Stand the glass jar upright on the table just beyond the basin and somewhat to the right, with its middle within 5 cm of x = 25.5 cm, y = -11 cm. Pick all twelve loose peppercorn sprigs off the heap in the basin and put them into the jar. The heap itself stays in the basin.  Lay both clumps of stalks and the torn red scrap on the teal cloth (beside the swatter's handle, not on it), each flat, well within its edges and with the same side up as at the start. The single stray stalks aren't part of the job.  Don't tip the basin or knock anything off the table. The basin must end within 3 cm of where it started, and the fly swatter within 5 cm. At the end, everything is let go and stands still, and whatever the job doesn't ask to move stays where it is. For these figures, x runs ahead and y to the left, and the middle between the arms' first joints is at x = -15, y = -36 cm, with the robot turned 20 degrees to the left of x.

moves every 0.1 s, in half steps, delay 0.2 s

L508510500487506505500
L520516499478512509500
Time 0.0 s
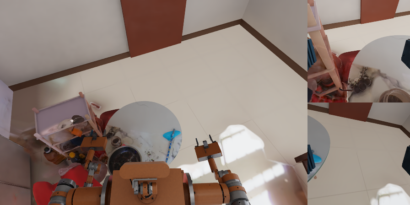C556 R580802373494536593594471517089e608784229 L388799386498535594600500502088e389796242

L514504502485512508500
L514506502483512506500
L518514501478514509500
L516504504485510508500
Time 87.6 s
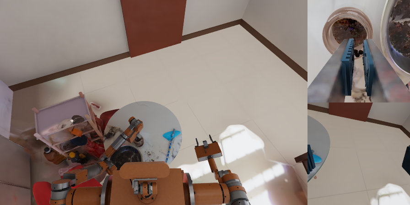C556 R580802373494536593594471517089e608784229 L457826385500600500446500416009e414780324

hold
hold
L501522501e498504496
L503574503e495514485
L501610499e495520476
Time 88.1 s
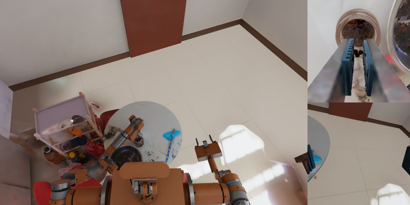C556 R580802373494536593594471517089e608784229 L458826386501600501446501416009e415779325

L496590493e495516479
L496538493e497506492
L497508497
hold
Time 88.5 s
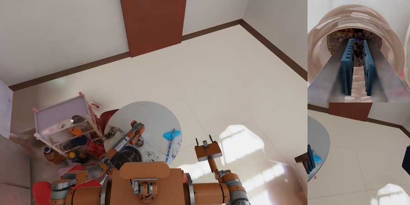C556 R580802373494536593594471517089e608784229 L458844384501600499446500416009e415782321

hold
hold
L500500500500500500511
L500500500500500500511
L501454501500500500506
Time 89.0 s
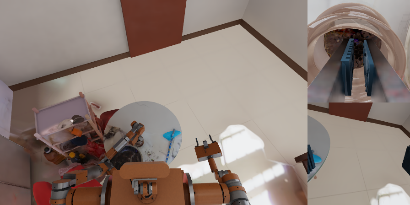C556 R580802373494536593594471517089e608784229 L458844384501600499446500416011e414782321

L500412500
L478424485
L454448465
L448454456
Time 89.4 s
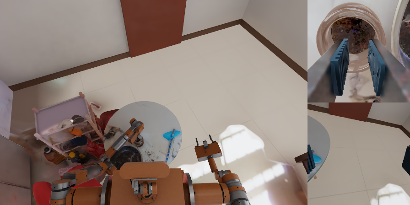C556 R580802373494536593594471517089e608784229 L457833385500600500445500416019e413781322

L444458455
L445458456
L445458456
L445456456
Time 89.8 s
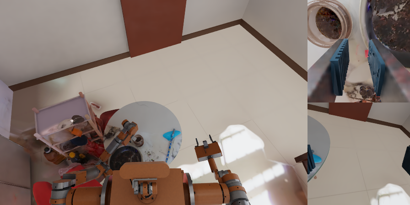C556 R580802373494536593594471517089e608784229 L446822375501600501445501416019e407785318

L445456456
L471476475
L496496496
hold
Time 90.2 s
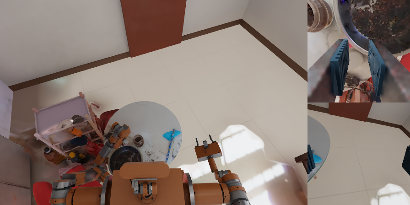C556 R580802373494536593594471517089e608784229 L434813366500600500446500416019e402787314

hold
L500510500500504500500e497502494
L499538501500512500500e488510483
L497570500499522499500e478516468
L493598496499530499500e471522458
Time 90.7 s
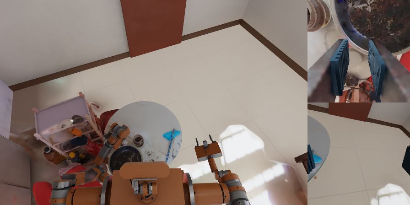C556 R580802373494536593594471517089e608784229 L434815366501600500443501417019e400788313

L487618490497536500500e466524449
L480626481497538500500e463522446
L474624475499538501500e463520446
L471610473499534501500e467516450
